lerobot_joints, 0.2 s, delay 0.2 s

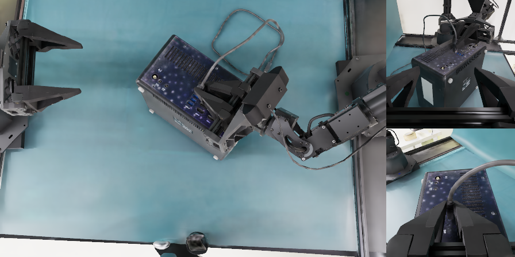R joints 29 0 33 90 -61 -57, -32 -35 232, 59 77 -26, 78 -62 -8, 7. L joints -1 -55 68 -2 -9 2, -5 177 295, -1 -100 -6, -100 1 2, 73. Camera -221 -12 819, 20 -1 -98, -4 -100 0
{"right_j1.pos": 28.8, "right_j2.pos": 0.0, "right_j3.pos": 32.7, "right_j4.pos": 89.8, "right_j5.pos": -61.3, "right_j6.pos": -57.0, "right_grip.pos": 9, "left_j1.pos": -1.3, "left_j2.pos": -54.8, "left_j3.pos": 67.8, "left_j4.pos": -2.1, "left_j5.pos": -9.0, "left_j6.pos": 1.5, "left_grip.pos": 100}

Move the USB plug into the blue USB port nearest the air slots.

{"right_j1.pos": 28.2, "right_j2.pos": 0.9, "right_j3.pos": 28.8, "right_j4.pos": 96.4, "right_j5.pos": -60.5, "right_j6.pos": -66.3, "right_grip.pos": 0, "left_j1.pos": -1.3, "left_j2.pos": -54.8, "left_j3.pos": 67.8, "left_j4.pos": -2.1, "left_j5.pos": -9.0, "left_j6.pos": 1.5, "left_grip.pos": 100}
